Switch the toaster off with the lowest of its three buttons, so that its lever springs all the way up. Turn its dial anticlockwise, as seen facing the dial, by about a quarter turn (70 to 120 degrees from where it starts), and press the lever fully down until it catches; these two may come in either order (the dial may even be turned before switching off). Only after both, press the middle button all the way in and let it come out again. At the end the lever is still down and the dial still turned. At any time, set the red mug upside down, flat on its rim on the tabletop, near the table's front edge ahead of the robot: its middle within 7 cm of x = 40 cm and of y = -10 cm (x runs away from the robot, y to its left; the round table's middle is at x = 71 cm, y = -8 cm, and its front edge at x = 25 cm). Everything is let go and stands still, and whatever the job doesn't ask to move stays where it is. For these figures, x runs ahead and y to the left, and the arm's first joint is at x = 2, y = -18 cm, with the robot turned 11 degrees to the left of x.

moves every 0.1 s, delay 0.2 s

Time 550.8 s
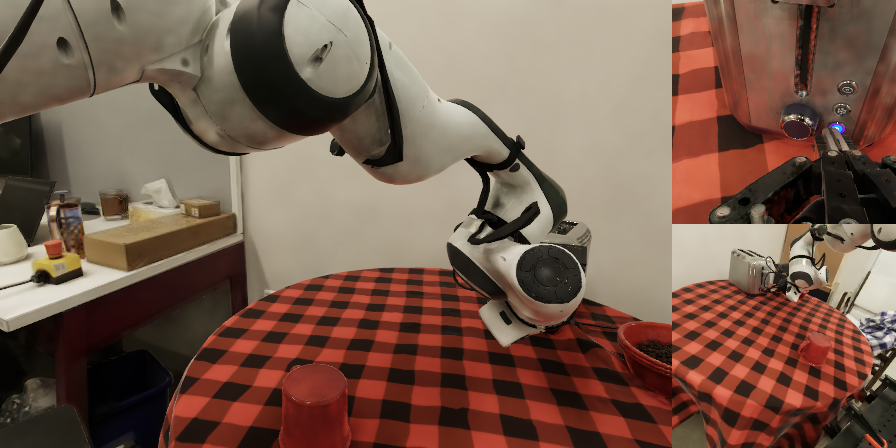C513 R597584421539553575589500454000e486487337

R501498502
R501498502
R501498502
R501498502
R501498502
R501498502
R501498502
R494498494501501500500
R487497485501501501500
R485496485506505506540
R483495486510508511540
R482492490513509515539
R482490494516510517529
R482488497517510519520
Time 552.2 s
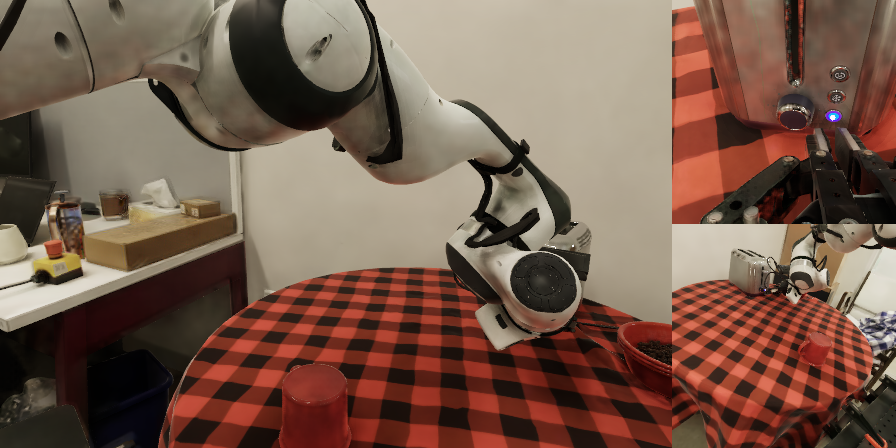C513 R596586419541552575585507448017e486486337

R482488499518510519511
R482488499518511519500
R481488500519511519500
R481488500519511519500
R481487500518510519500
